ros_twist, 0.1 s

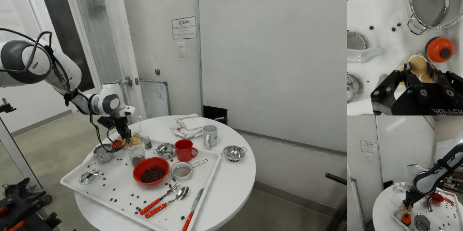R 679 229 59, 0 0 -100, 22 98 0, 40. Camera 137 -514 610, 73 52 -44, 53 -84 -11

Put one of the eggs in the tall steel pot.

twist: {linear: {x: 0.000, y: 0.000, z: 0.000}, angular: {x: 0.01, y: 0.04, z: -0.01}}
gripper: {position: 0.000}
